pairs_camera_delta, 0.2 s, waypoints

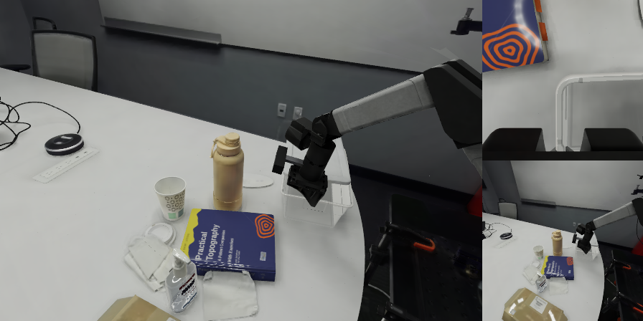R 205 118 752, -18 77 61, 24 -57 79, 7. Camera 619, 4 -82 -57

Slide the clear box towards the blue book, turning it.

position x=-20 y=+23 z=-38 rotation rx=-2.5 ry=+8.3 rz=+7.1 grip=-7
